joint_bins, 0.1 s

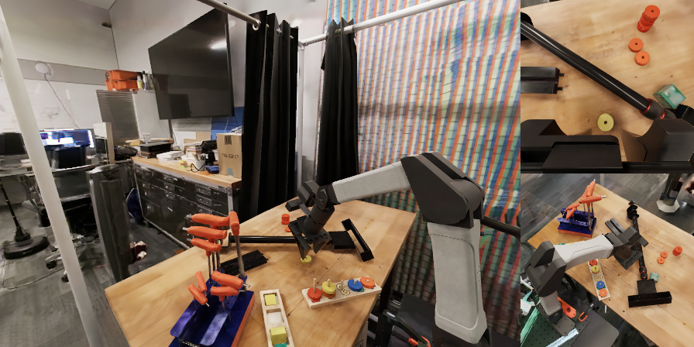R joints -13 102 75 -34 0 0, 388 -92 36, 47 -12 -88, -23 -97 0, 56. Camera 62 454 470, 69 -68 -24, -71 -71 -2

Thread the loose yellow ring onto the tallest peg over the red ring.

128 129 127 130 128 128 192
